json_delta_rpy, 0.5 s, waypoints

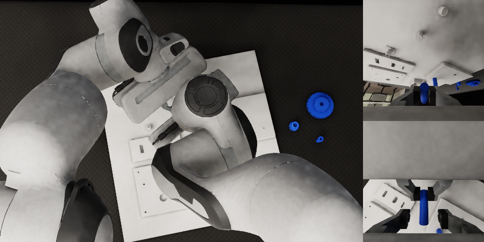R 511 19 96, 11 8 -99, 65 -76 1, 44. L 536 41 88, -56 -48 -67, 64 -77 1, 13. Camera 276 35 1121, 21 0 -98, 0 -100 0

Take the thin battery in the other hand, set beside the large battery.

{"right": {"position": {"x": -16.5, "y": -28.0, "z": 25.9}, "rotation": {"roll": -1.3, "pitch": 2.0, "yaw": -5.7}}, "left": {"position": {"x": 19.3, "y": 49.0, "z": 19.4}, "rotation": {"roll": 0.6, "pitch": -1.2, "yaw": -2.9}, "grip": 0.00}}
